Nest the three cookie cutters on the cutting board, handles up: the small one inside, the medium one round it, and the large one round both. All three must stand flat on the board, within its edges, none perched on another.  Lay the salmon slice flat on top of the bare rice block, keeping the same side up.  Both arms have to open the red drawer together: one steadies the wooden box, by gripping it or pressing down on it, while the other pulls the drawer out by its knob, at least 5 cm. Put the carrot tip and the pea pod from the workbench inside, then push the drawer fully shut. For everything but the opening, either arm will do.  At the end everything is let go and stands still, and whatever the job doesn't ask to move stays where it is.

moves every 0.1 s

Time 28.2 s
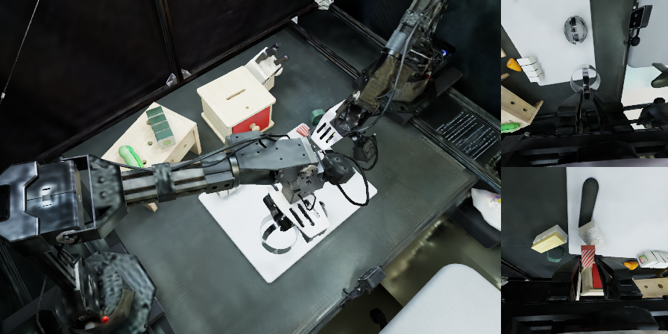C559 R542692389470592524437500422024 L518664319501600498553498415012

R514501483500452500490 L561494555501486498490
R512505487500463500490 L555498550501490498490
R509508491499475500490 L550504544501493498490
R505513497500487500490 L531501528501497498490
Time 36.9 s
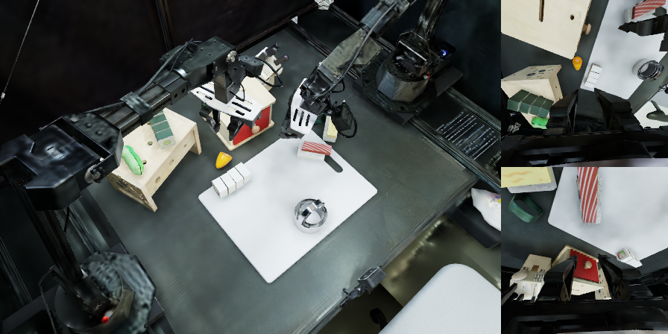C559 R523686392472596509469500405041 L487666374502600500587498450029

R486501498500519500500 L489504572500472500500
R473502496500538500500 L490503573501472499500
R464502495500550500500 L490502573501472499500
R461501495501552500500 L489502573501472499500
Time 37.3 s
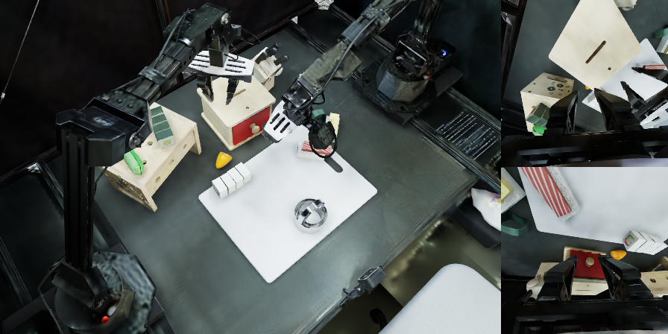C559 R515687390479596519430499429041 L484669400502600500598498483029

R474500498501534500500 L493500547501482499500
R488498500501515500500 L497497521501492499500
R497498500500503500500 L503493505
R498497499 L505493500
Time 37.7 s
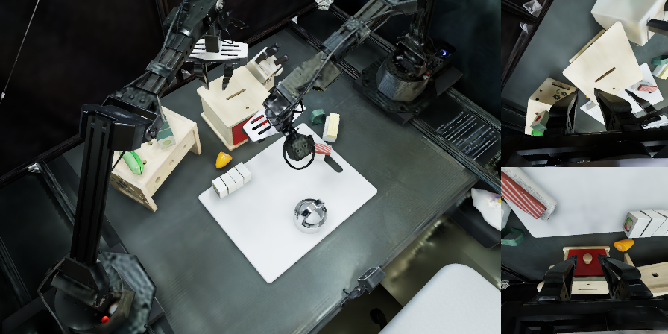C559 R510687390484596525417501444041 L481670409501600500600499494029

R498497499 L505494499
R499497500 L505494499
R499498500 L505495499
R499498500 L504495499
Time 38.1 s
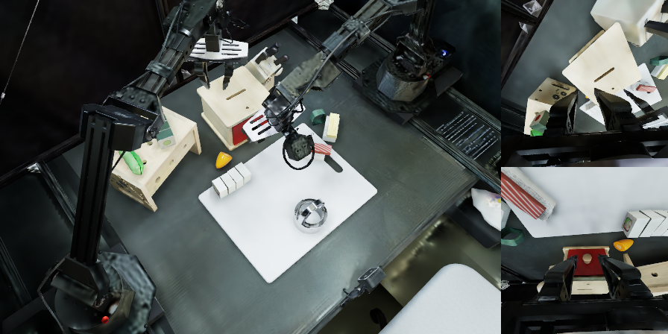C559 R510687390484596525417500444041 L482670409502600500600498494029

R499498500 L503496499
L502496499
L500497500
L499497500
L499497500
L499498500
L499498500
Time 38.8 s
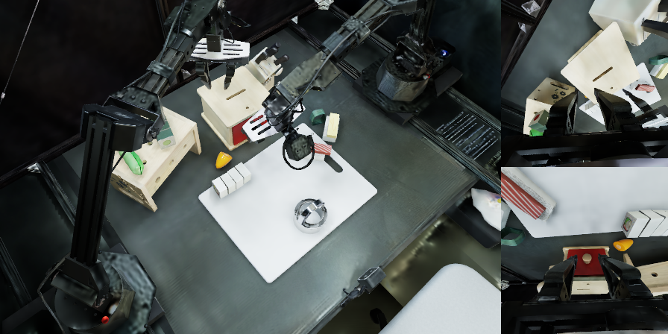C559 R510687389484596524417500444041 L482669409502600500600498494029

L499497500
hold
hold
hold
